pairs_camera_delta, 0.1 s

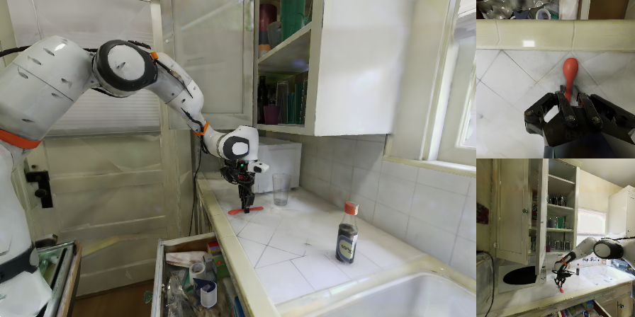R 31 213 821, -2 98 18, -30 -18 94, 29. Camera 390, 0 -98 -20

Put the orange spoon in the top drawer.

position x=+3 y=+5 z=+4 rotation rx=+1.0 ry=-0.4 rz=-0.7 grip=-29
